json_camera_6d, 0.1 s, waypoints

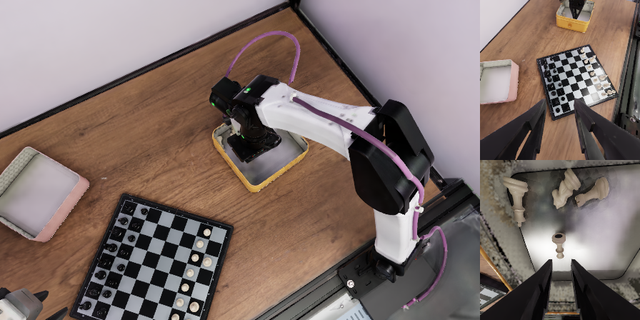R 30 -15 764, 1 38 93, 83 -51 20, 26. L -302 234 489, 37 -26 89, 82 54 -19, 38. Camera 750, 2 -34 -94
{"right": {"position": [0.030, -0.015, 0.764], "rotation": [-0.551, -0.771, 0.320, 0.835, -0.511, 0.205], "gripper": 0.026}, "left": {"position": [-0.302, 0.234, 0.489], "rotation": [0.432, -0.802, -0.411, 0.822, 0.538, -0.185], "gripper": 0.038}}

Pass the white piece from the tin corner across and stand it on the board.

{"right": {"position": [0.033, -0.019, 0.761], "rotation": [-0.537, -0.771, 0.342, 0.843, -0.500, 0.196], "gripper": 0.027}, "left": {"position": [-0.303, 0.234, 0.489], "rotation": [0.433, -0.800, -0.415, 0.822, 0.540, -0.183], "gripper": 0.039}}
